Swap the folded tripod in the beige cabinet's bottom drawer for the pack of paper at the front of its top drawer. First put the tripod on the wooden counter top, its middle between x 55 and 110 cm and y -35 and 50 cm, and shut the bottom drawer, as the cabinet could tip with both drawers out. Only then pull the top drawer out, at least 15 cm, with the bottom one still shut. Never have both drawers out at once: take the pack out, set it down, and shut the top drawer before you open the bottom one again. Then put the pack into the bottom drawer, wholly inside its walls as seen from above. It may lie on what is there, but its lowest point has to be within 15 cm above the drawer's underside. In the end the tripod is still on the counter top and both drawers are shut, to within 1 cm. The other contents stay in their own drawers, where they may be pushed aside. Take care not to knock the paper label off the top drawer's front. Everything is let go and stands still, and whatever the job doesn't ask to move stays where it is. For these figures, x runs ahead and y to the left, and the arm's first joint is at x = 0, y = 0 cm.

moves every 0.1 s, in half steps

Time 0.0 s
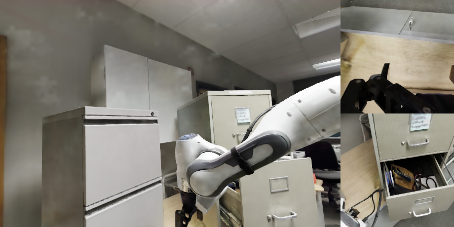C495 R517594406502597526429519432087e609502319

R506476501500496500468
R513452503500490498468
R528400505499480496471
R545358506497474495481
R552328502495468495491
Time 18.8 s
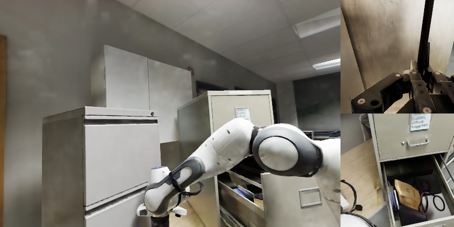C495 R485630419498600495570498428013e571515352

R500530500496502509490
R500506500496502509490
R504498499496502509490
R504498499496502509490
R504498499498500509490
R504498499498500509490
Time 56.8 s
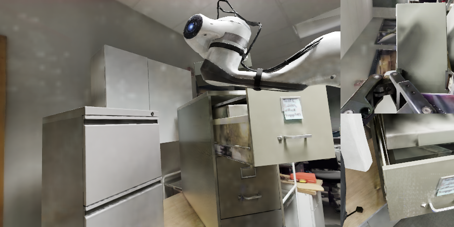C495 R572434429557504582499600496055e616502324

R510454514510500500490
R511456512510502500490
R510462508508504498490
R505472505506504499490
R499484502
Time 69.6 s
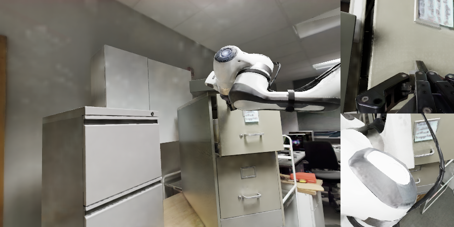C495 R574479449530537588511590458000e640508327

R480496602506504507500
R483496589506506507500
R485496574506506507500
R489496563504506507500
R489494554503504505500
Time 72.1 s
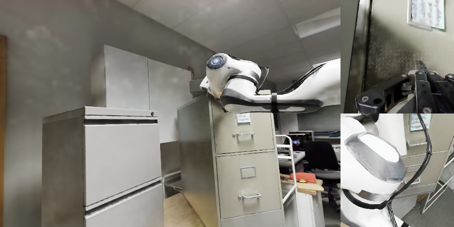C495 R572480456531537588511590458000e636507329

R570602364478480518500
R586646407473466525500
R592676440470456530500
R587692466469448532540
R575700480470444536540
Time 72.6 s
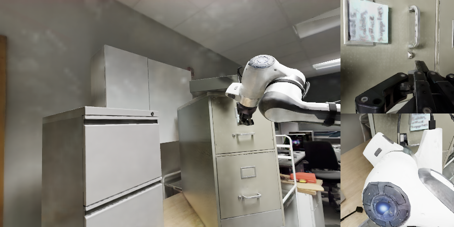C495 R587503444509554584509584446007e662524322

R564698482472444538540e654692483
R555694480472442538532e630702485
R548688484478448536522
R545682489482452535513
R535678500489460531500
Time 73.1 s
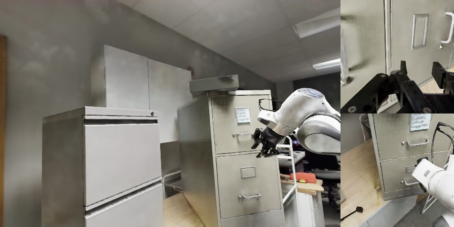C495 R599535446478564573512576437043e683552320

R529676507495466528500e533638442
R525672517502474524500e514604431
R529672526505480519500
R530668532506486515500
R522664540506488515500e498538467
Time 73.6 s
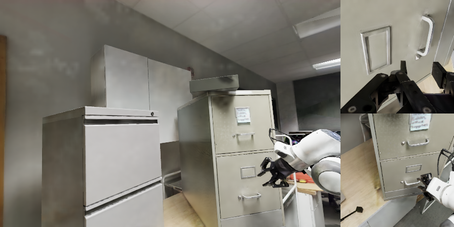C495 R605572452457561567514578439043e687573311

R502628543504490516500e499498494
R492596543500496510500
R487570548
R480556554
R479550559496504499500e495422565
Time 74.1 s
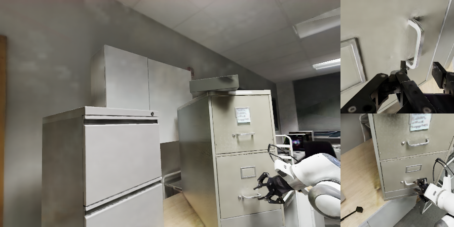C495 R601587458450556566513581442043e687573314

R482546560494506499500e494424567
R496540550494508499500
R506532542494510499500
R514522532494510499500
R520516522494510501500
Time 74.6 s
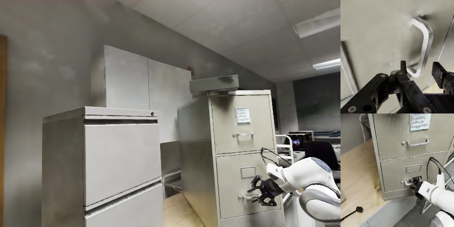C495 R596592464450557566515580442043e687566322

R521512518494508501500
R520512516495508503500
R518510516495508503500
R518510514495508503500
R515510513497506503500
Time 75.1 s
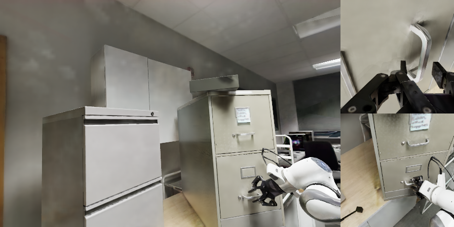C495 R598593465451557566513580441043e687566323

R509506510
R503504505
hold
hold
hold
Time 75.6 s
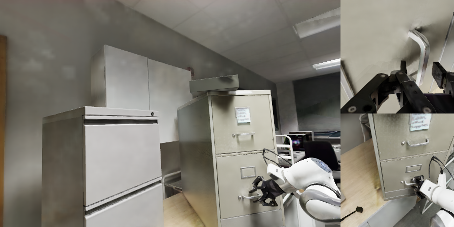C495 R599593466452557566511579440043e687565323

R498500500500500498460
R498500500500500498460
R498500500500500498460
R500498500500500500470
R500498500500500500479
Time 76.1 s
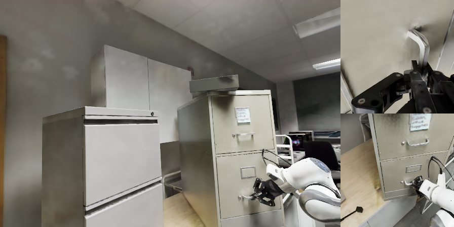C495 R599594466452558566512579439012e687564323

R502494500502500500488
R502494500502500500488
R502494500502500500488
R502494500
R502494500
R502494500
R502494500
R504494491500500500490
R504494483
R509496461496500499490
R512496441494500499490
R518496413489500498490
R524496387487500497490
R528496370485500497490e477506355
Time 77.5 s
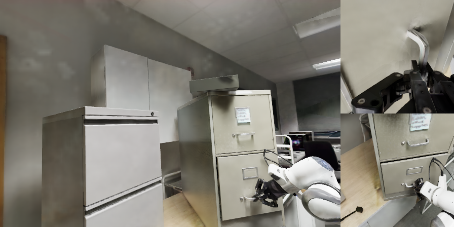C495 R600594460453561564512576436012e686564317

R528496361485498497490e470512343
R529496359485498497490
R528498361487498497490
R527498366487498497490
R527496368487498497490e442546347
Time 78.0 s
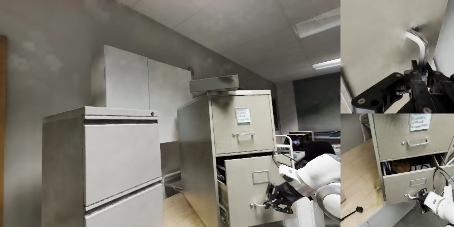C495 R604594442455567559513570430012e681563297

R525498368487498499490e434548347
R525498368487498499490
R525498368487498497490
R525498368487496497490e405564356
R525498368487496499490e396564361
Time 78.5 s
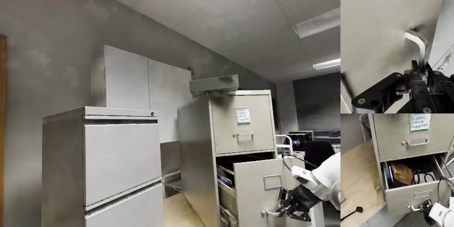C495 R607594424455572553514564424012e671567277

R525498368487496499490
R523498377489498497490
R521498386491498496490e383562391
R516498407493496498490e391542409
R514498424496496499490
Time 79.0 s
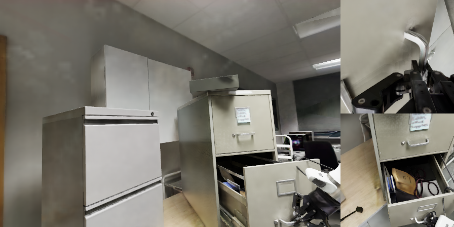C495 R610594408456576548514559420012e656572261

R509498446
R507498459e450518465
R505498468e463516474
R505498470
R503498470
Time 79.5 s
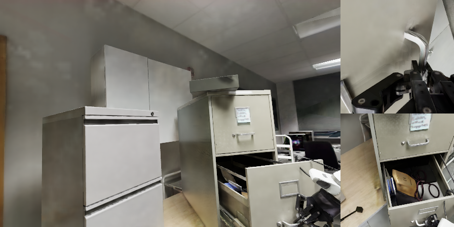C495 R611594406456576548514559420012e651572258

R504498472
R504498472
R504498472
R504498472498496499524
R504498472498496499524
R504498472498496499524
R500496475500496498515
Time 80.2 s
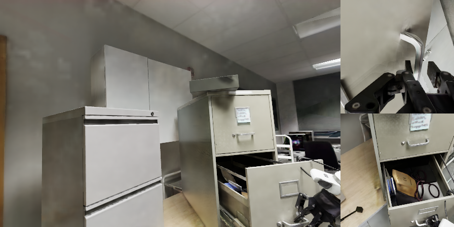C495 R612594404457577547514557419033e650572257

R497496480502496500506
R493496487
R490498494
R489500498
R492500500
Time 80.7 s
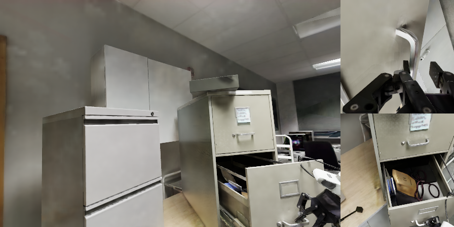C495 R612594402456577547515558420036e647574255

R496502501
hold
hold
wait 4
R498474492
R498450484
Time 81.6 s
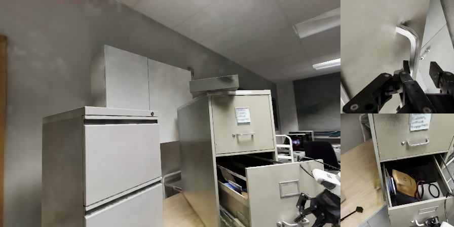C495 R611593402456576547516558420036e647575255

R495396470502502500500e486488495
R493352463506506499500e484480494
R493324471513512495500
R494316483519520493500
R488312493525524494500e481460497
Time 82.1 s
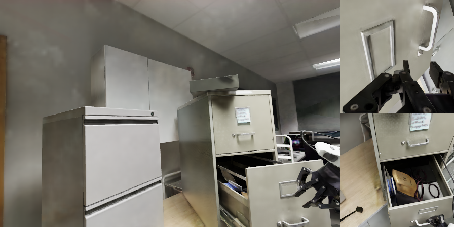C495 R610569398459573555513564424036e643573253

R481312498527524493500e477450497
R473310509530526495540
R470312520530528495540
R455318536530528495540
R443320547529528493539
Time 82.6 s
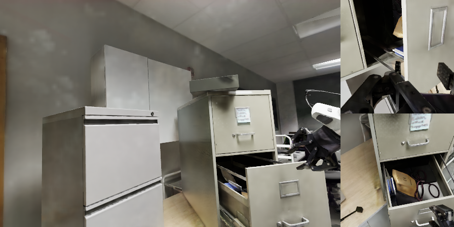C495 R607531397474558577504580441062e637566252

R425328562529528493530
R413334573527528493520
R403344583527528493511
R399350593527530493500
R398352597527530493500
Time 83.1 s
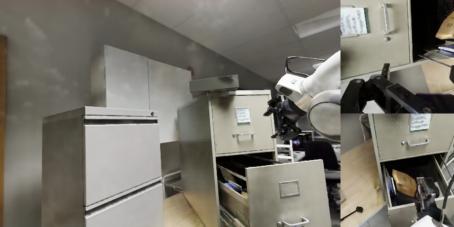C495 R591502406489540591499591459087e626547255

R397354599529532493500
R395352600529532493500
R393352600531530492500e364384583
R391350601531528492500e364396593
R386350600532526494500
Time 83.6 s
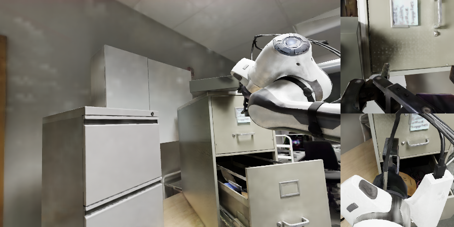C495 R574476420509521597498598479087e601529265

R386348600532526496500
R386346600532526496500
R406362605528522497500
R424376609524518498500
R454410598516508500500
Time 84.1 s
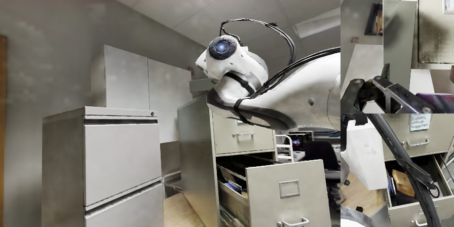C495 R558453435525502597501600497087e579520282

R475438584509502504500
R483462558505498505500
R482476537503496505500
R479486522503496503500e514480525
R477490516
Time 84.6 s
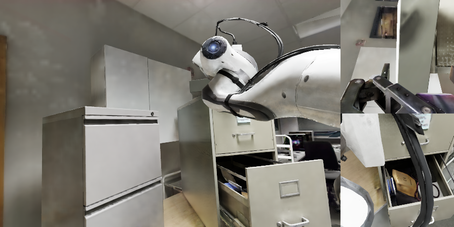C495 R559447442527500596501600500087e577516291

R477496514
R477500514
R482502513
R488502511
R496500507
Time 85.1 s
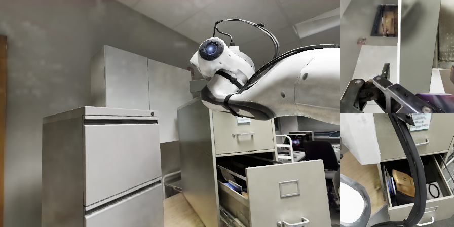C495 R556447443525500597500600500087e577515292

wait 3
R501502496
R501502496
R503502495
R503502497
R503502497
R503502497
R503502497
R503502497
R503502497
R503502497
hold
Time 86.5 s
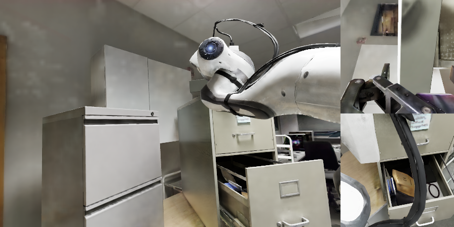C495 R555447443525500597500600500087e578514293

hold
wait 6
R506498515
R509498529
R514498558
R517498584
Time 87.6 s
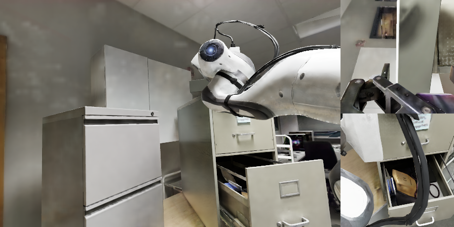C495 R559448446527500596500600500087e577514294

R511496596
R508492599502494501500
R499486579502494501500
R492484560502494501500
R486482536502494501500
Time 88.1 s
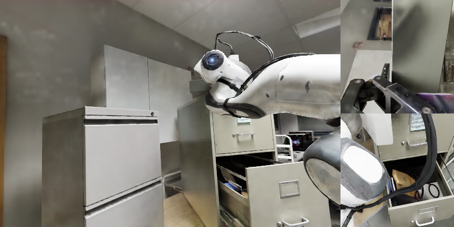C495 R563449459528501596500600499087e577511303

R483482523502494501500
R481482515504494501500
R482484513504494501500
R484486512
R486488512
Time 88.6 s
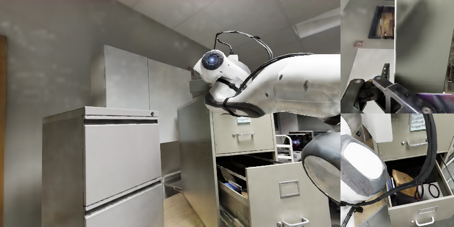C495 R562448460526500596500600500087e578510304

R488490511
R492492510
R496494507
R499496502
hold
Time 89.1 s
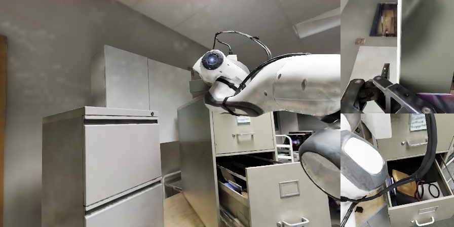C495 R561447462525500597499600501087e578509306

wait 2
R500504498
R501504498
R501502498
R501502498
R501502498
R501502498
R501502498
R501502498
R501502498
R501502498
R501502498
R501504498
R501504498
R502504500
R502502500
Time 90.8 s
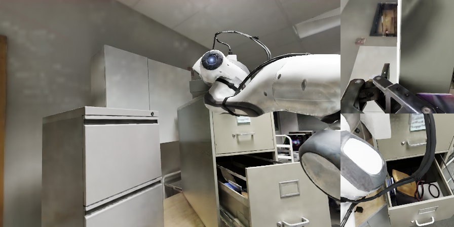C495 R560447462525499597500600501087e578509306

hold
hold
hold
R502498500500500500460
R502498500500500500460
R502498500500500500460
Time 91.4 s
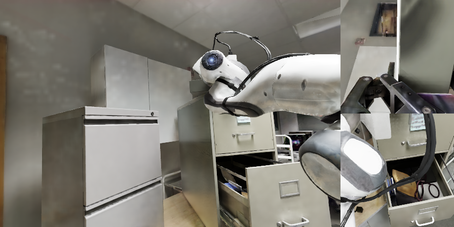C495 R560447462525500597500600501069e578509306

R502498500500500500460
R502498500500500500460
R502498500500500500460
R502498501498500500460
R502498501498500500460
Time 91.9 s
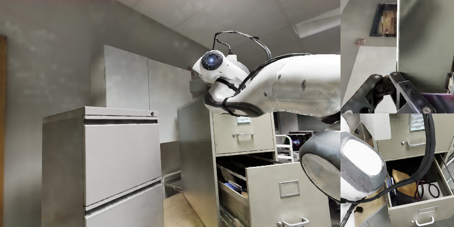C495 R560447461525499597500600501055e578510305

R502498501498500500460
hold
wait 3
R501484498502500501490
R504472493
R521454474507496502490
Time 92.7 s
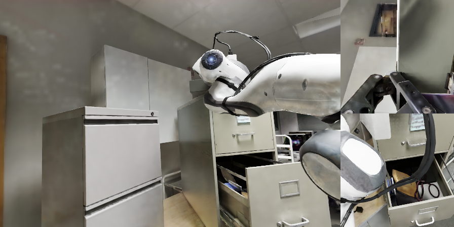C495 R560447461525500597500600500055e578509306

R537434456511492502490
R573436429511482502490
R600442405512472499490
R616446387514464497490
R623450371514462497490
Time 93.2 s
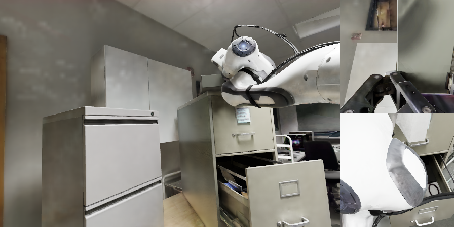C495 R574445455515504599498600497055e590508298

R616454358514460497490
R607458348514458497490
R595472341509456496490
R588486336503456497490
R567530360486464495490
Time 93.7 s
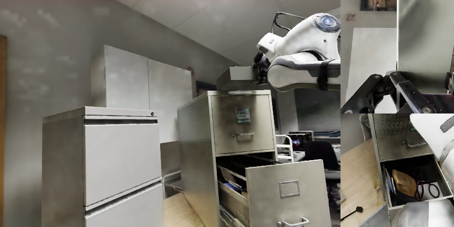C495 R598445435493508599499600492055e620515282

R548568385471472493490e614578443
R521582419465482492490e570552466
R502576448465488492490
R491556473467492492490
R489538490467494492490
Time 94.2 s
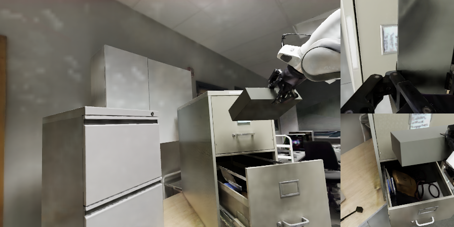C495 R608478422485549586507587452055e634524276

R488518501467494492490
R488502511465494492490
R487486522465494492490
R485480530465494492490
R482478537466494494490
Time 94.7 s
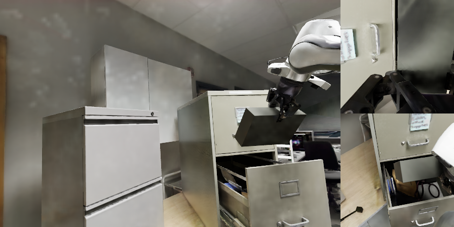C495 R609495421489576564513564425055e632517284

R480480544464496494490
R481482548461496493490
R479484550461496493490
R480490554461496493490
R479498557459496493490
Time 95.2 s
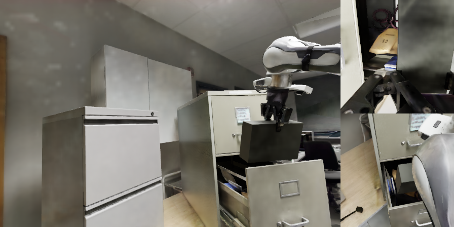C495 R608509424496596526517526405055e624506306

R480522554461496493490
R480544554461496493490
R482568544474496496490
R485584530485496497490
R488594517494496501490
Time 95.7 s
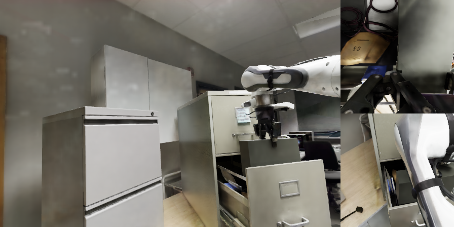C495 R607530431502600496518496402055e616502324

R489604505499496502490
R492610500503496503490
R493616496505496503490
R494588493509498504490
R496558491512498505490
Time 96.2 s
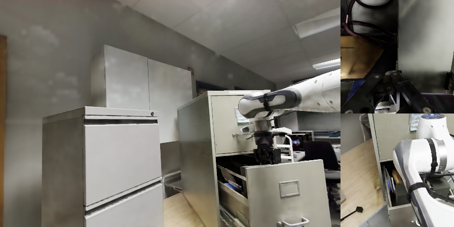C495 R606555431503599486519486403055e617502324

R498528490516498504490
R498510492519500503490
R499500494519500503490
R499510494517500504490
R497512497515500503490e527508458
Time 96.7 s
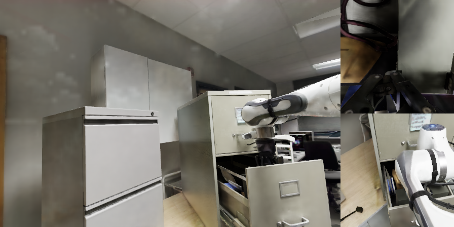C495 R606563429502599488520488403055e619502320

R498514499515500501490
R496512501512500499490
R497512503510502500490
R497512505510502500490
R497512505508502500490
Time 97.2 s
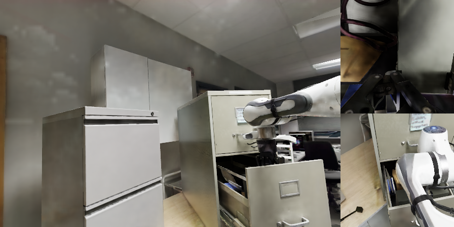C495 R606563429501599490520490403055e620503318

R497512505508502500490
R498512507508502500490
R498512507508502500490
R498512509506500499490
R498512509
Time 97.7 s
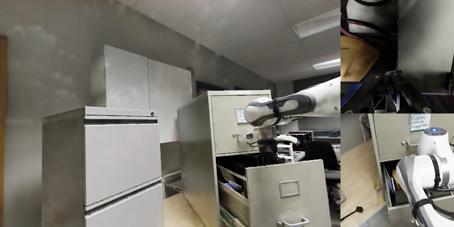C495 R606563428501600491519491402055e621503316

R498510511
R498510511
R500510510
R500510510504500499521
R500510510504500499521
R500510510504500499521
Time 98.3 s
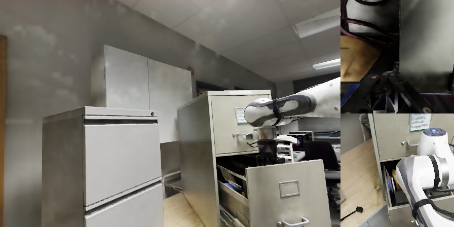C495 R606564428501600492520491402066e621503316

R500508510504500499514
R500500508504500499505
R500496502
R499496502
R499496502
R499496502
R499496502
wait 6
R500478500
R498460500502500501500
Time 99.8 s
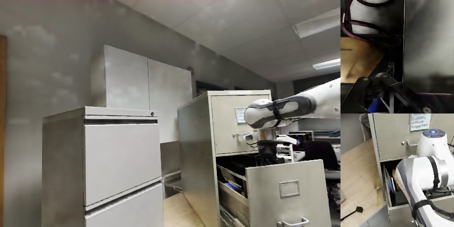C495 R606564430502600494520494402075e622503316

R499424502
R498394500504500501500
R499366494509500502500
R498350490516500504500
R499340471526500506500
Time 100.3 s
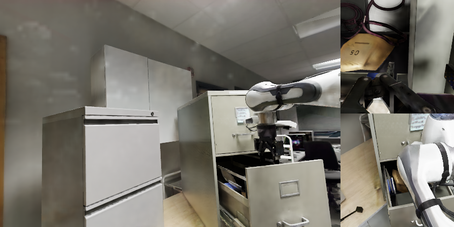C495 R606543432500600504519504402075e623504313

R503336454535500508500
R513382402539500509500
R524428354541500508500
R530484322541500508500
R532524309544498510500
